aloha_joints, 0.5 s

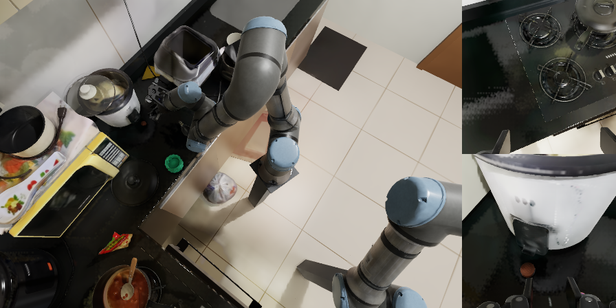R joints -135 -110 -132 17 89 1, 317 -819 98, 49 -51 -71, -73 -69 0, 36. L joints -45 -53 -111 -87 69 41, 374 354 403, 46 -4 -89, -1 -100 5, 88. Camera 335 -164 1072, -19 -27 -94, -82 57 0
[-0.791, -0.931, -1.943, -1.513, 1.210, 0.711, 1.00, -2.359, -1.919, -2.312, 0.304, 1.556, 0.013, 0.41]

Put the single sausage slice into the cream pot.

[-0.791, -0.931, -1.943, -1.513, 1.210, 0.711, 1.00, -2.301, -2.043, -2.280, 0.396, 1.534, 0.036, 0.41]
